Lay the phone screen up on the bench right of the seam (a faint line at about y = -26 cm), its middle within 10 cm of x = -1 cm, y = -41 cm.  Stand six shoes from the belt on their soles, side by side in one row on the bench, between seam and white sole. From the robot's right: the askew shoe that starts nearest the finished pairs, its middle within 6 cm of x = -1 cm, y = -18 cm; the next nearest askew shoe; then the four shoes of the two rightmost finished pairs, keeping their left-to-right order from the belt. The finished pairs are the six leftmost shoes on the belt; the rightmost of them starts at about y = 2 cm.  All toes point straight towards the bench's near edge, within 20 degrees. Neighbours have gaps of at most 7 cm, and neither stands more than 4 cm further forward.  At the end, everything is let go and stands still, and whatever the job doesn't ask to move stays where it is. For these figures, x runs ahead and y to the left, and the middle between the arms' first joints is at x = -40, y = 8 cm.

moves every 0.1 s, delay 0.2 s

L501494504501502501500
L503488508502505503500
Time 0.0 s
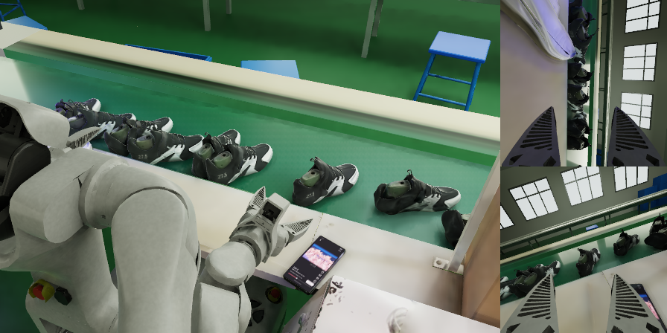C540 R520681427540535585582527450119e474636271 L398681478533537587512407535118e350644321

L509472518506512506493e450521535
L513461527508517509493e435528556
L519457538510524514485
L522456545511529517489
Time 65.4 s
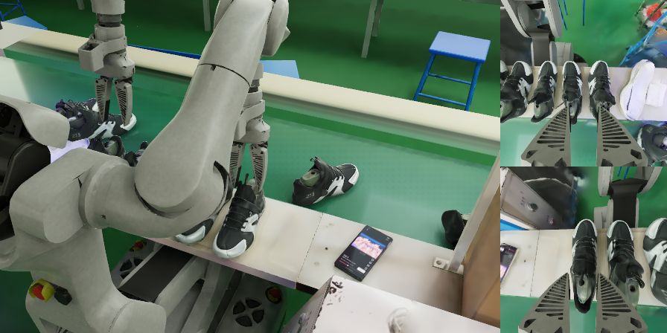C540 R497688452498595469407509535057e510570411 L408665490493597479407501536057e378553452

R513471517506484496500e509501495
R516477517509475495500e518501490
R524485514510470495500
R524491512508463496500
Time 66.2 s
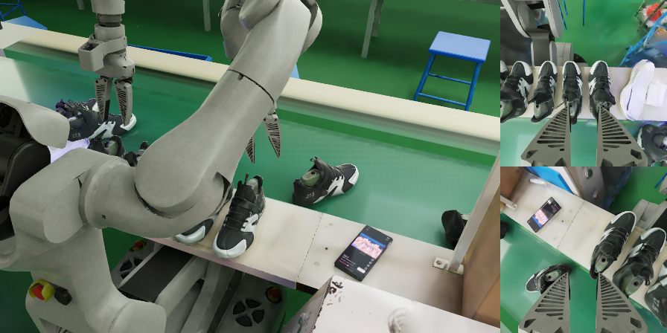C540 R508675463519598490404516480057e518571407 L408665490493597479407501536057e378553452

R539494518496431492500e522477464
R541495522494423493500e525472457
R540496521490416493500e526470451
R540500513484409492500e527472448
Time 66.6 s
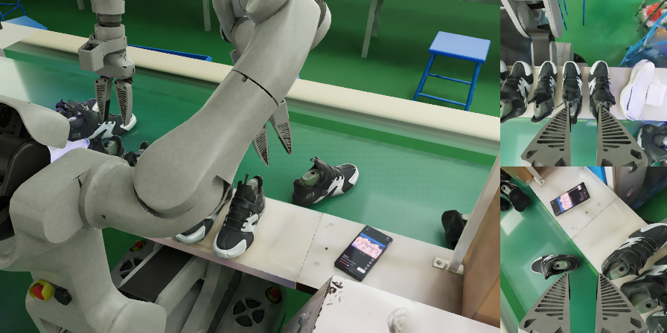C540 R517677467525597500416522450057e521568403 L408665490493597479407501536057e378553452

R538505502479404491500e526477450
R539512490474401490500e526487455
R542520479470401489500e525499466
R544526469469408489500e521509480
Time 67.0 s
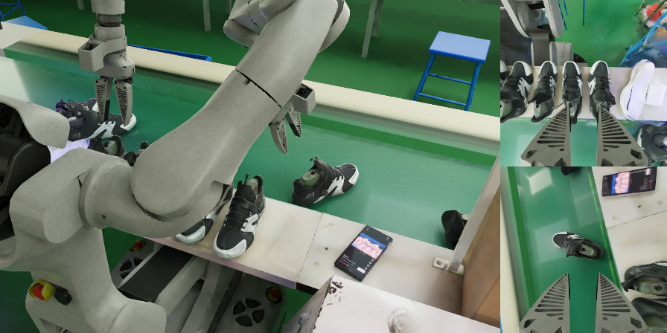C540 R526676482524595518452528417057e526564395 L408665490493597479407501536057e378553452

R549530464470417489500e515519496
R549529460473433490500e509519504
R546529457475447491500e504519510
R536521462481465493500e501514509
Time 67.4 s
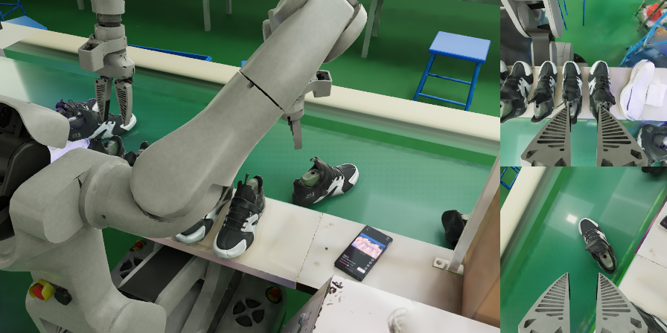C540 R530679487516596521519518404057e531565390 L408665490493597479407501536057e378553452

R521513473488481496500e500508506
R505505490496495499500
R501502497
R501501497
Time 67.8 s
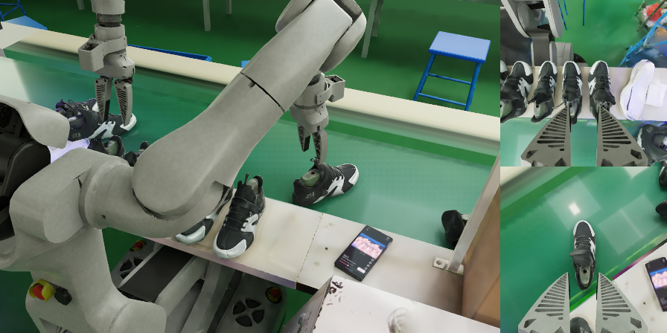C540 R541685478517598510555499416057e531569392 L408665490493597479407501536057e378553452

R501501497
R501501498
hold
hold
hold
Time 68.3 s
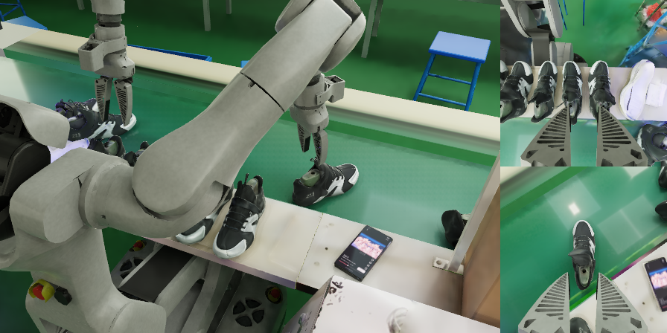C540 R541685477518598509555498416057e531569392 L408665490493597479407501536057e378553452

hold
R502508500
R503515501
R505528502500499501500
R507536503
R505536501e498517512
R504531501e497514512
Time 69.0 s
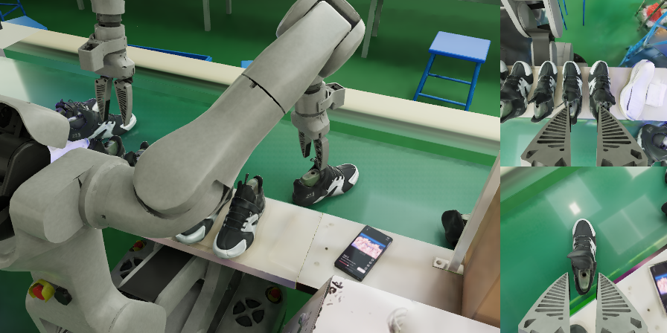C540 R543692478517598510556498417057e532572394 L408665490493597479407501536057e378553452

R501519503
R500511502
R501505502500500499494
R501503502500500499494
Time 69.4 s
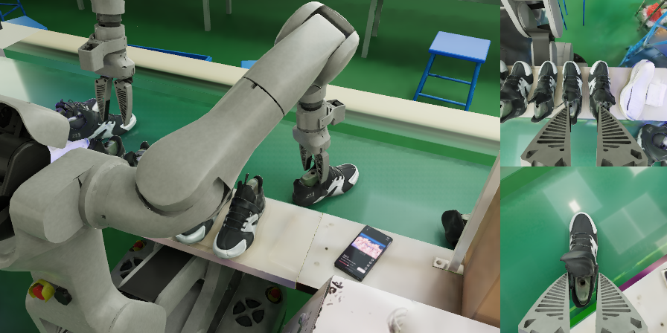C540 R544702478516598509556498417057e532577397 L408665490493597479407501536057e378553452

R501502501500500500460
R501501501500500500461
R500500501500500500481
R500500501500500500482
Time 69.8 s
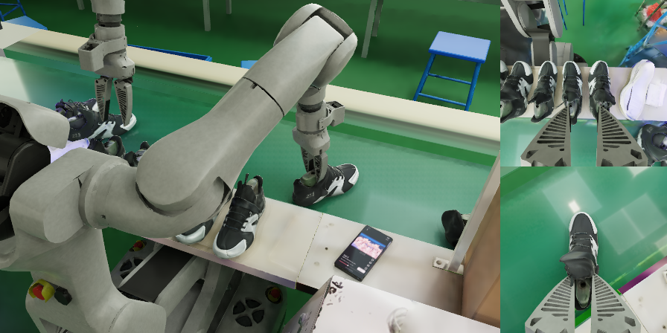C540 R544704479517598509556498417031e531578398 L408665490493597479407501536057e378553452

R500500501500500500482
hold
R501497501
R501493502
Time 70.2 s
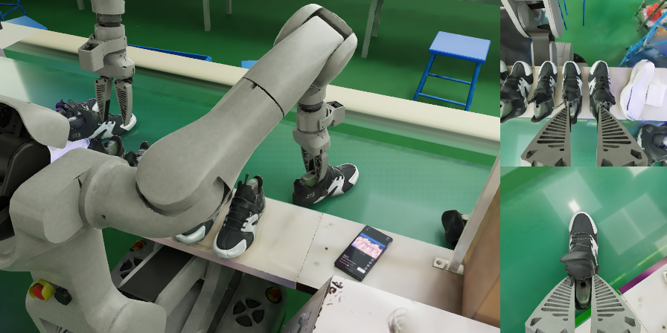C540 R544704479517598509556498418031e531578398 L408665490493597479407501536057e378553452

R501482503
R500471504
R500470506
R499475506
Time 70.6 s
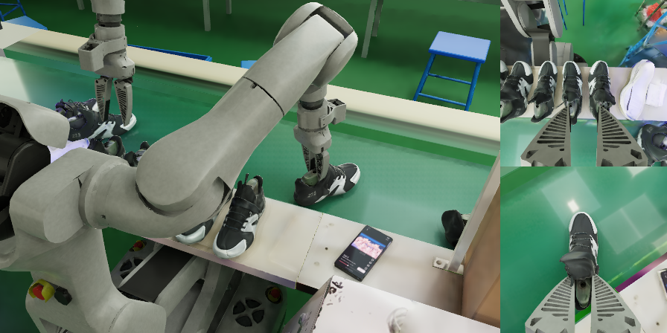C540 R545700478517598507557496418031e531577398 L408665490493597479407501536057e378553452

R499485505
R499492504
R498496503
R498497503
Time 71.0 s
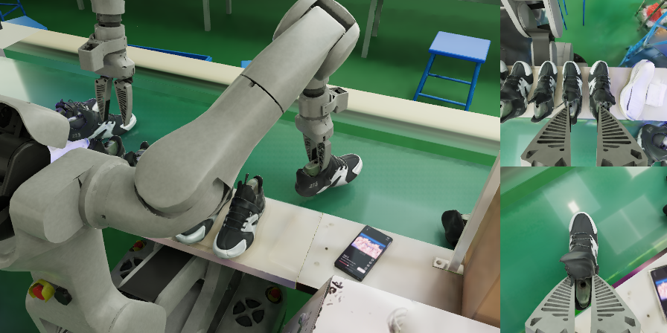C540 R545693478517598508557497418031e531574396 L408665490493597479407501536057e378553452

R498497503
R498497503
R498497503
R499498502
hold
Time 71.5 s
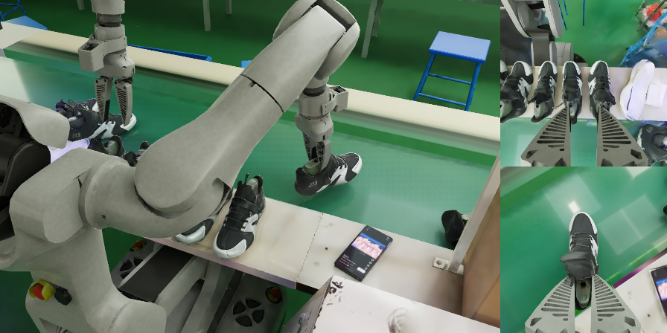C540 R545693479517598508557497418031e531574396 L408665490493597479407501536057e378553452

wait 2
R500495499501503500490
R500491498501505500490
R499484494502512499490
R499480491502519499490
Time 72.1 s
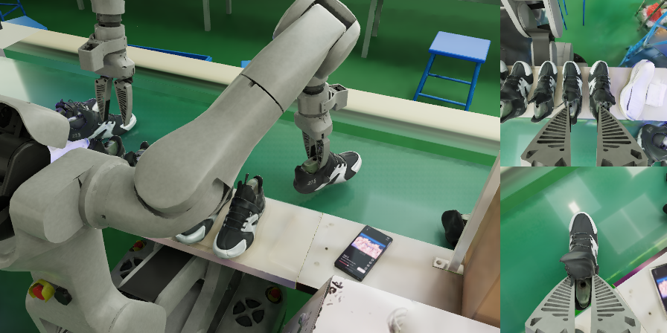C540 R544691479517598509555498416031e531572395 L408665490493597479407501536057e378553452

R498480486502526499490
R498484483503532499490
R498490480502534499490
R498493479501534499490
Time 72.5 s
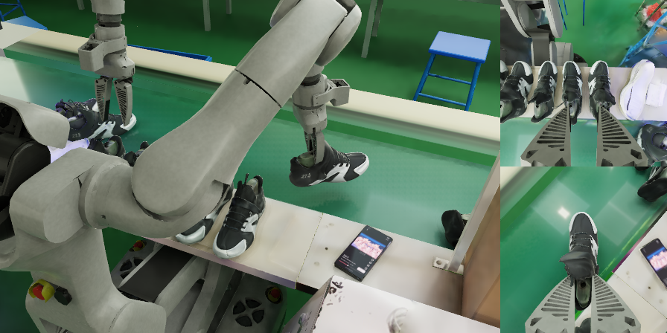C540 R541684476519598507526502403031e529565392 L408665490493597479407501536057e378553452

R496497479500534500490
R496499478500534500490
R496500477500534500490
R496500478500534500490
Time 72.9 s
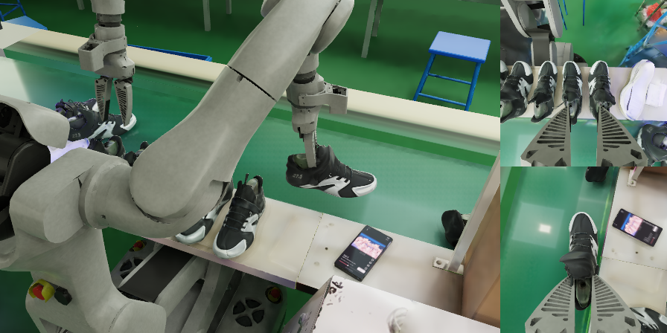C540 R539682467519598498476503403031e527561391 L408665490493597479407501536057e378553452

R497501478500534500490
R498502478500534500490
R496503478499534500490
R496504478499534500490
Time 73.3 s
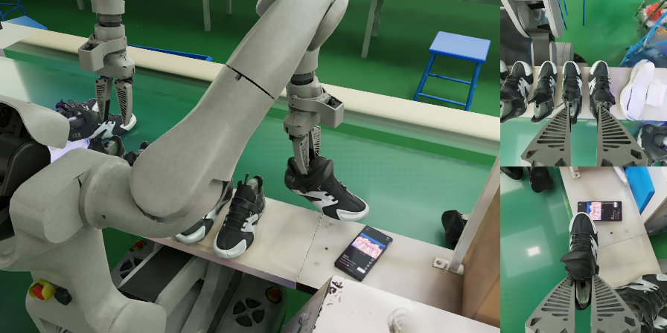C540 R535681459514599491432503427031e525561393 L408665490493597479407501536057e378553452

R494505477498534501490
R494506476498534501490
R493506478498534500490
R493506477497534500490e492490501
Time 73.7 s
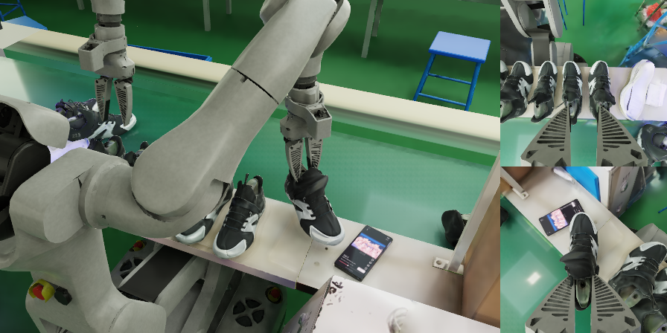C540 R531682452505599485405500468031e526564395 L408665490493597479407501536057e378553452

R495507478497534500490e489484499
R494504484499534499490
R497508489499527499490
R498512490499520499490
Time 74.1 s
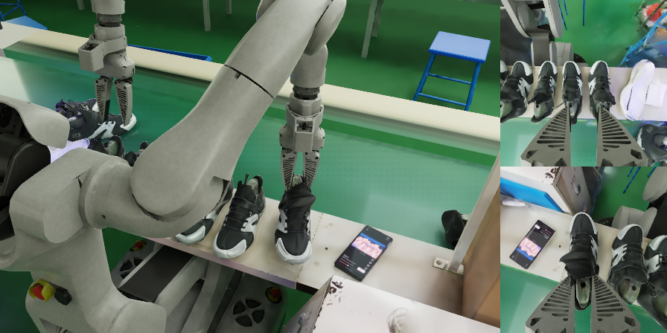C540 R526685443494598482401497515031e525562395 L408665490493597479407501536057e378553452

R500514493499510499490e512507493
R502513495499503499490e518514492
R500511496
R500508495
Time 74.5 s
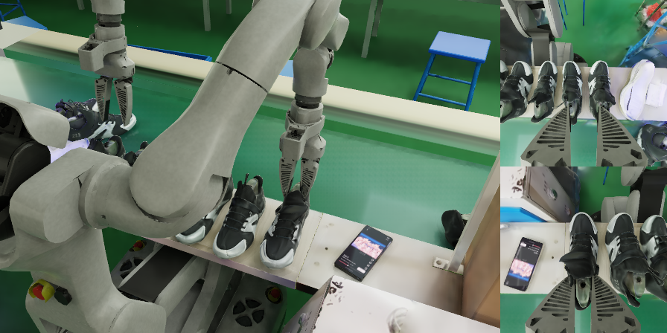C540 R525689441491598483407498538031e525560393 L408665490493597479407501536057e378553452

R499505497e509508496
R499504497e508507496
R499504496
R500503495
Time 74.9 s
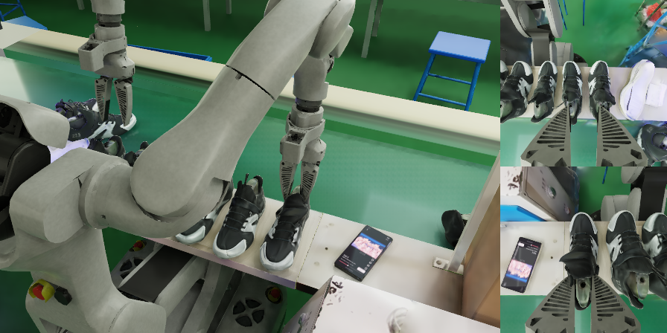C540 R525691441491598483408498538031e528563392 L408665490493597479407501536057e378553452

R500502496
R500502496
R501502497
R500502498
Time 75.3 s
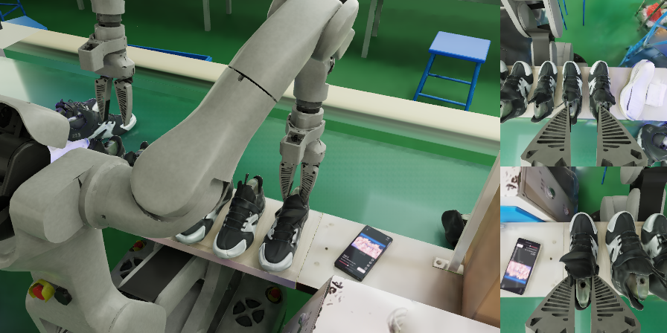C540 R525691441491598483408498539031e529563391 L408665490493597479407501536057e378553452

R501501499
hold
hold
R501499500500500500528
R501499500500500500528
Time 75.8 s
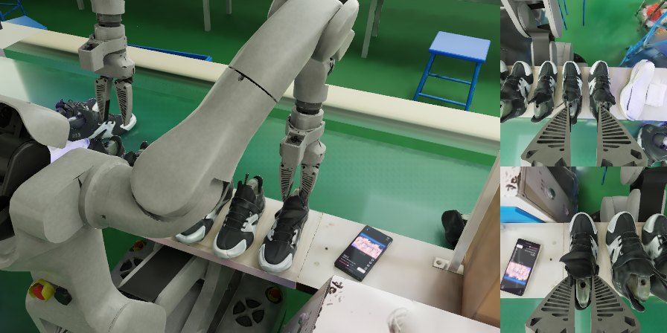C540 R525691440490598483408498539031e529563391 L408665490493597479407501536057e378553452

R501495500500500500521
R501491501e511508492
R502479504e511507490
R500471505
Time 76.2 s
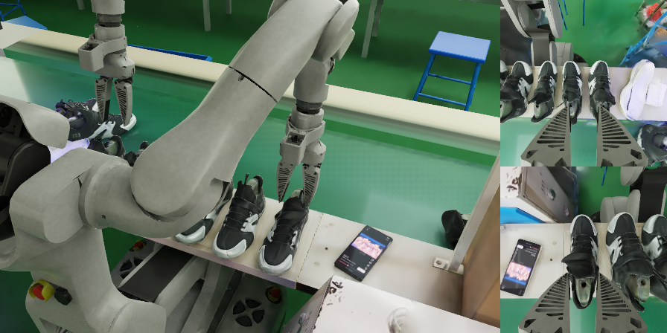C540 R525690440491598482408498538056e529563391 L408665490493597479407501536057e378553452

R502460508
R503452511
R505456509e498495498
R504462508e505503496
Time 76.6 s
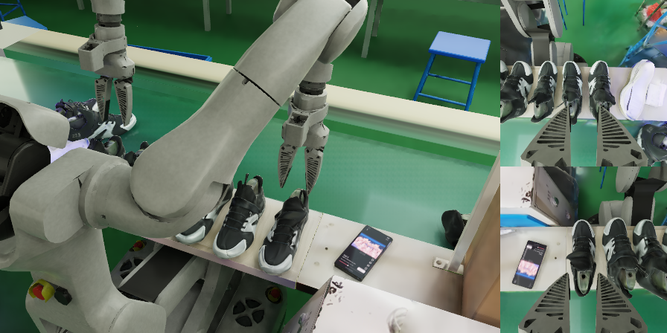C540 R526678442490598482408497539056e531563389 L408665490493597479407501536057e378553452

R502475506
R501485503
R500494501
hold
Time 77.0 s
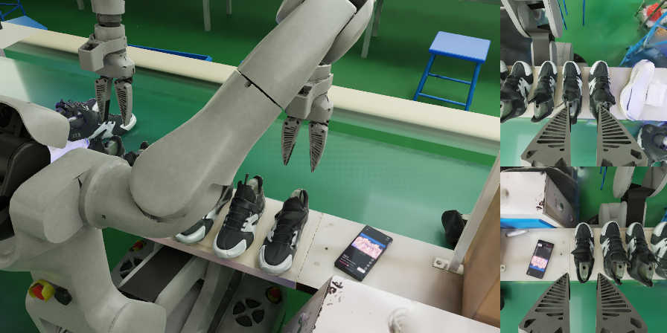C540 R527665445491598483408499539056e532564387 L408665490493597479407501536057e378553452

hold
R498499501
R498499501
hold
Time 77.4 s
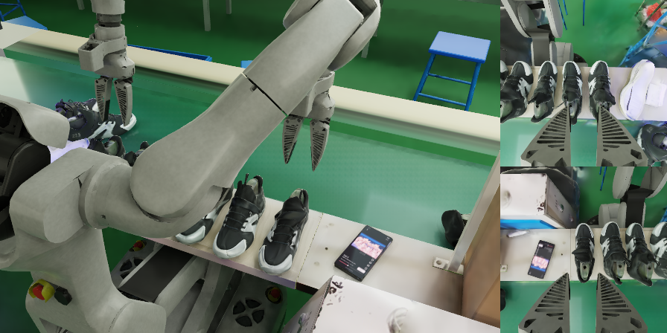C540 R528664444491598483408498539056e533566387 L408665490493597479407501536057e378553452

hold
hold
hold
hold
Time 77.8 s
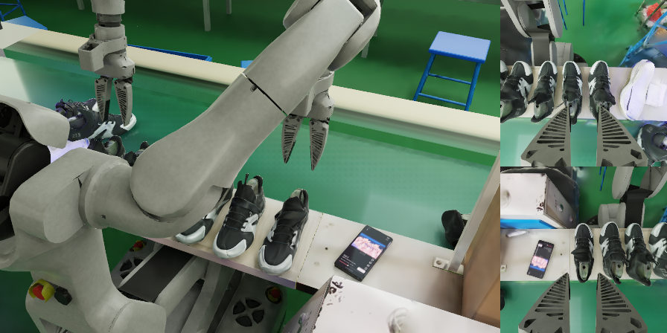C540 R527664445491598483408498539056e533566387 L408665490493597479407501536057e378553452

hold
hold
hold
hold
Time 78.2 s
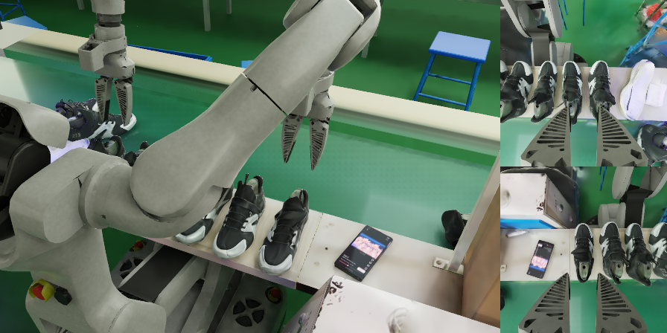C540 R527664445491598483408498539056e533566387 L408665490493597479407501536057e378553452

hold
hold
hold
hold
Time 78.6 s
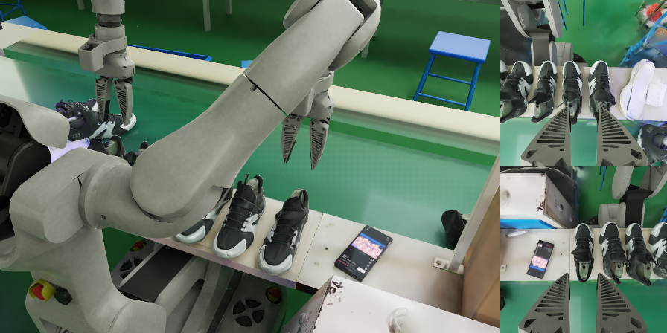C540 R527664445491598483408498539056e533566387 L408665490493597479407501536057e378553452

hold
hold
hold
hold
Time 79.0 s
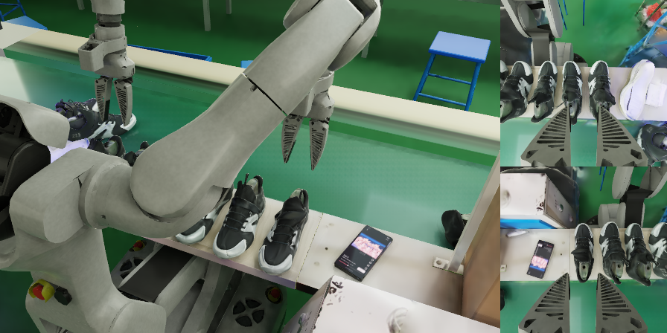C540 R527664445491598483408498539056e533566387 L408665490493597479407501536057e378553452

done
